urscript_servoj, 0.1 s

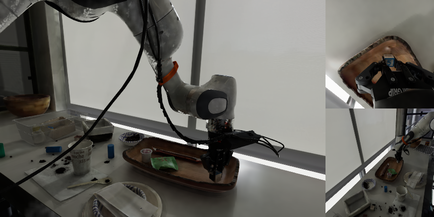R joints -32 43 2 -97 -3 141 -89, 584 -345 51, 0 -3 -100, -87 50 -2, 29. Camera -5 -461 419, 84 49 -23, 51 -86 3
servoj([-0.5507, 0.7439, 0.0272, -1.6880, -0.0529, 2.4652, -1.5468])
rq_move(170)

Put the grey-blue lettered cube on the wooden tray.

servoj([-0.5608, 0.7916, 0.0468, -1.6321, -0.0433, 2.4539, -1.5778])
rq_move(239)
